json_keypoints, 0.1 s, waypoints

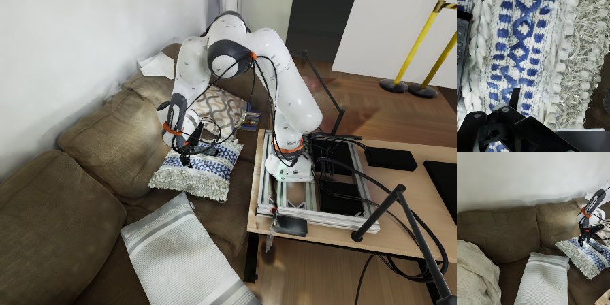R 432 -14 235, -25 -3 -97, -8 100 -1, 88. Camera 107 732 1105, 13 -69 -71, -98 -18 0
{"arm": {"points": [462.2, -10.3, 350.8, 436.3, -67.7, 235.3, 428.0, 39.7, 234.0]}}

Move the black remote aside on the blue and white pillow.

{"arm": {"points": [440.1, -119.4, 373.1, 416.5, -171.6, 254.6, 425.1, -64.0, 254.7]}}
